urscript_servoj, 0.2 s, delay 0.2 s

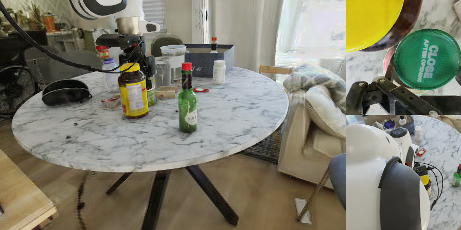R joints -8 23 -6 -124 4 148 -19, 549 -139 64, 0 -1 -100, -3 100 -1, 88. Camera 85 -659 280, 70 56 -44, 61 -79 -5
servoj([-0.1442, 0.3966, -0.1011, -2.1683, 0.0620, 2.5805, -0.3301])
rq_move(0)

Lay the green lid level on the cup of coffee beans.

servoj([-0.1440, 0.3827, -0.1003, -2.1932, 0.0628, 2.5932, -0.3327])
